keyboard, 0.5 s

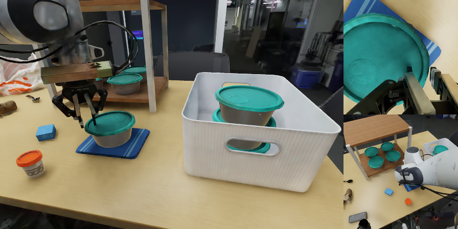R -248 257 463, 0 100 0, -90 0 -43, 31. Camera 338, -1 46 89, 100 2 0

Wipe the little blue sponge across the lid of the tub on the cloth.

> a25 r29 w7 z40
